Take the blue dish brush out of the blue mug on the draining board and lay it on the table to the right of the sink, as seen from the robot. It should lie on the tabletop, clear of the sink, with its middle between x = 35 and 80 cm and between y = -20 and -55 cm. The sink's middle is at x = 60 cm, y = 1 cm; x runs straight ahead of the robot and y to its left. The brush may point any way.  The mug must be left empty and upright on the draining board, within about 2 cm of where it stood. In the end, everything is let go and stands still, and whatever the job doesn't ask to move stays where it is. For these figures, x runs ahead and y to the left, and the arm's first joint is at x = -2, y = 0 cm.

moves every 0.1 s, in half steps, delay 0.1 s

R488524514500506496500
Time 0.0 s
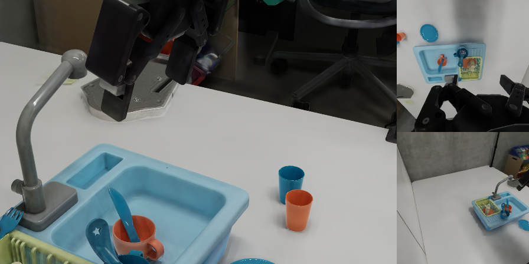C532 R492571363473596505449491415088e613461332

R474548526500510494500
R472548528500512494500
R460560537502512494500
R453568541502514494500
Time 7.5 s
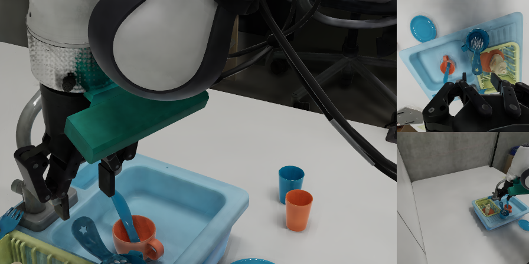C532 R471615385492599510427501431061e565477356

R490520498492496494523
R492520500492496494514
R492522500492496494505
R494518500492496494500
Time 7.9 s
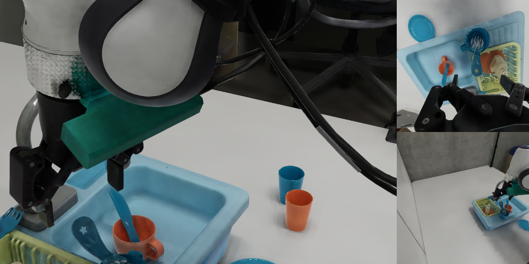C532 R471617385493599508428501431088e563479357

R494514498494496496500
R494508498494496496500
R496504496494498496500
R496502496494498496500
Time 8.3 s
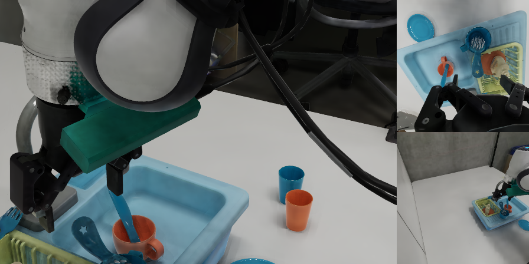C532 R470619385494600507428501430088e562480358

R496502498496498496500
R496502498
hold
hold
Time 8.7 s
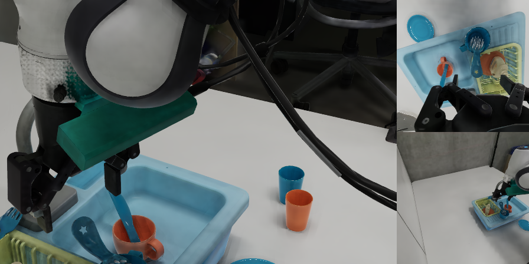C532 R470619385495600506429501430088e561480358

hold
hold
hold
hold
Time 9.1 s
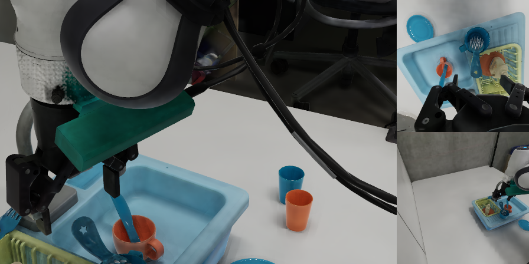C532 R470620385495600505429500430088e561481359

hold
R500514502
R500530502
R500538502
R496542504
R492532506
R488520508502502506500
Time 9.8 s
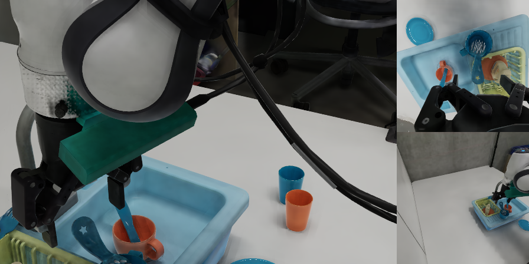C532 R471624384498600504429501430088e559483359

R488510510502500506500
R488504510504500506500
R490502508504500506500
R490504508504500506500
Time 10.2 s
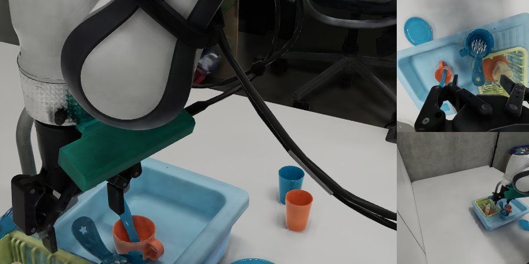C532 R471626384498600504429501430088e558484360

R494504506504500504460
R498506504502500504460
R500504502502500502460
R502502500502500500460
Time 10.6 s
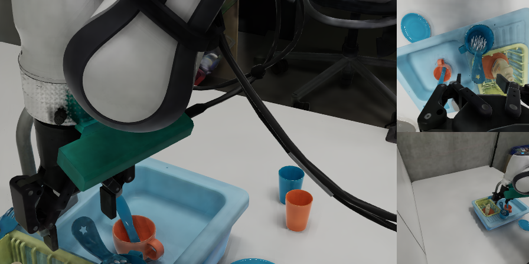C532 R469626386495600504429499430071e558484360

R504500498502500500460
R504498498502500500460
R504498498500502500460
R504498500500502500462
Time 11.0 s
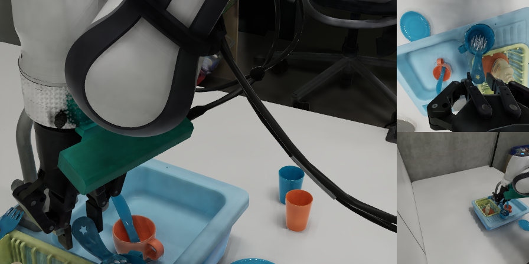C532 R469627385495600505429500429034e557484360

R506490498500502500471
R508482494500502500474
R512466492500502500474
R514448488500500500474
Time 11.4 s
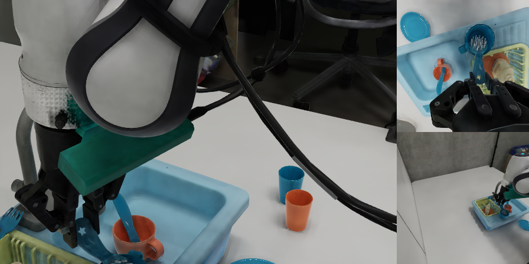C532 R469626385495600505429500430027e558484360

R514428488
R516414488
R518406488
R520404488496502494490
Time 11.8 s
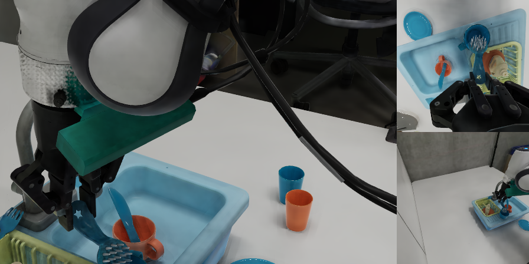C532 R469619385493600507429500430027e561480358

R520428486496502494490
R518454486494502494490
R518478486494500494490
R518492486492500494490
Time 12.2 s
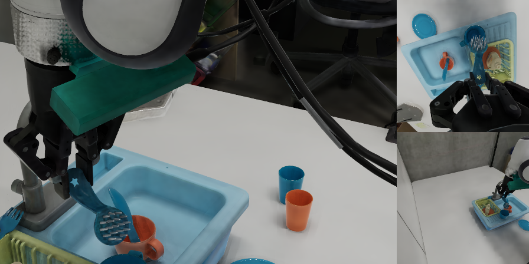C532 R469609385493599508429501430027e566476355

R516496488492500494490
R514494488492500496490
R510492492494500496490
R506492496
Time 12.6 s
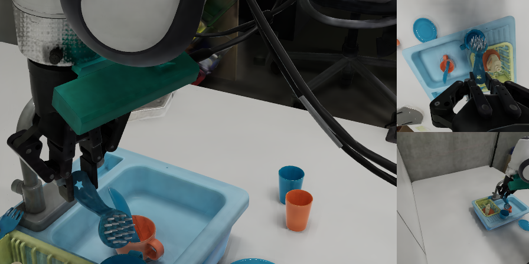C532 R471609384495600506428500431027e567475355

R504492498
R500496500
hold
hold
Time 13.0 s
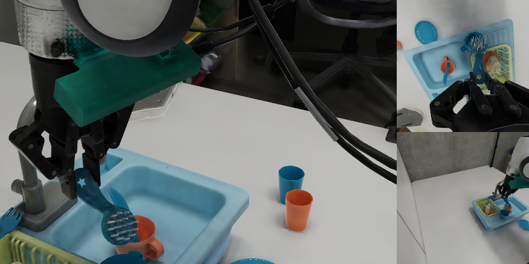C532 R471608384495600505428500430027e568475355

hold
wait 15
R508496528500492498490
R521492556498484494490
R523492558498484492490
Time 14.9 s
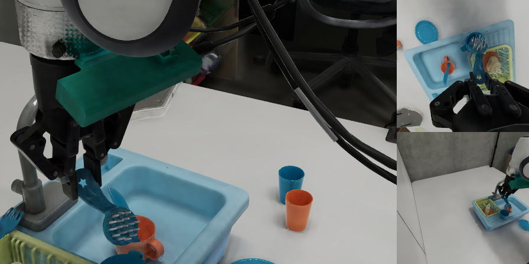C532 R472608385496600505430501429027e568475356

R529492572496482492490
R531496574496482490490
R535498578496480490490
R527500560496484492490
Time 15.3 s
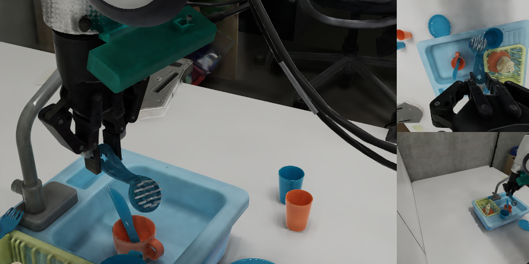C532 R477607396500600504436503423027e569475359

R527502562496484492490
R527504566496482492490
R531506576496480490490
R525504562496484492490
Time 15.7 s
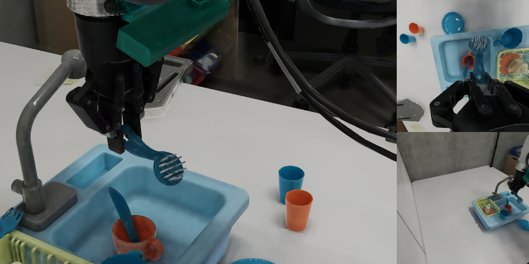C532 R482607406503600503443504418027e570476363

R525508568496484492490
R527510570496482492490
R531512580496480490490
R525510566498484492490
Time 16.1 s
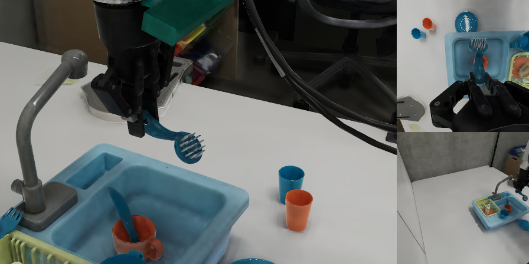C532 R487608416506600501450504414027e570478367

R525512570498482492490
R527514574498480490490
R533518584498478488490
R525514570500482490490
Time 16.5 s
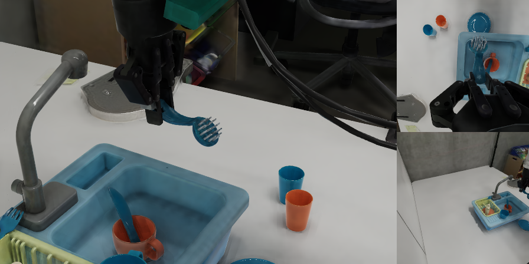C532 R491610426510600499457504410027e569480371

R527520574500482490490
R527524578500480490490
R533528586500478488490
R525522572502482490490
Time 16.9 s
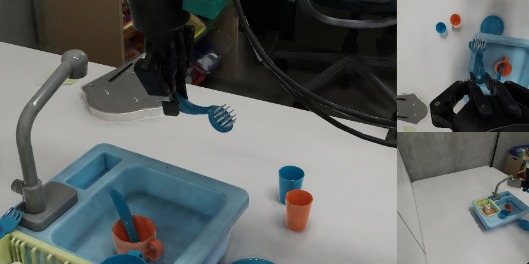C532 R496613436513599499465503407027e568484376

R527528576502482490490
R527532576502480490490
R531536584500478488490
R525530570500482490490
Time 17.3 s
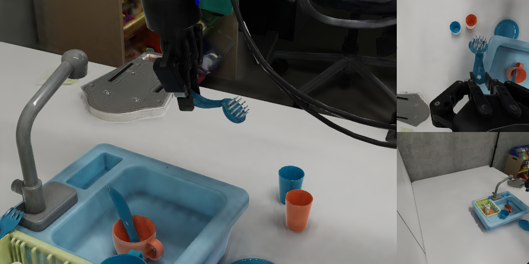C532 R500617446516599499473504404027e567488381

R523536572500482490490
R523544574500480488490
R527550580500478488490
R521542566502482490490
